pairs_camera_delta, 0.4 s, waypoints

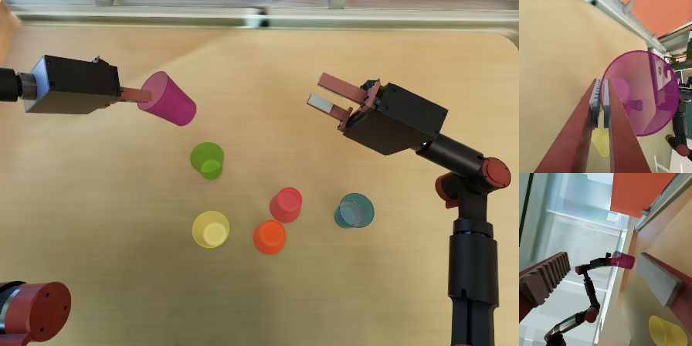R 97 -126 445, -90 -44 1, -4 10 99, 69. L -210 -138 511, 64 -12 76, 76 -6 -65, 4. Camera 682, 4 -34 -94

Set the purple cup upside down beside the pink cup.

R: position x=-7 y=-5 z=-1 rotation rx=+1.1 ry=+0.2 rz=+0.0 grip=+1 | L: position x=+59 y=-2 z=-39 rotation rx=-2.3 ry=+22.2 rz=-10.8 grip=-4
